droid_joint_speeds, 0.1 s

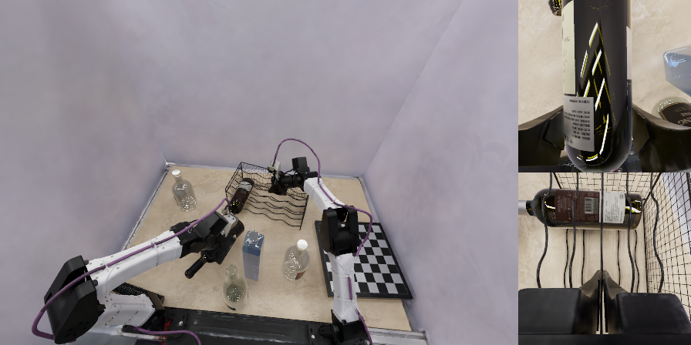R joints 15 135 118 -33 -47 -44, 523 -53 124, 22 82 -52, 97 -24 3, 3. L joints -40 75 51 -40 -10 -9, 225 144 106, 43 -15 -89, -47 -88 -8, 74. Camera -94 -27 873, 70 3 -72, 8 -100 3

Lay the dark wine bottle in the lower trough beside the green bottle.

[0.01, -0.01, -0.03, 0.02, 0.00, 0.00, 1.00, 0.00, 0.00, 0.00, 0.00, 0.00, 0.00, 0.62]
